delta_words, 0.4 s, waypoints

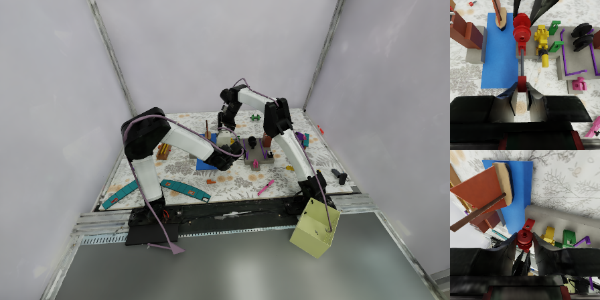R -19 627 784, -42 91 -1, 91 42 6, 35. L -13 641 619, -4 51 86, 100 0 5, 20. Camera 707, 0 69 73, 100 0 0

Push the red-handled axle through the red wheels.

R right 1 down 2 near 1 tipaway 0 close 35 L right 1 down 1 near 2 tipaway 0 close 20
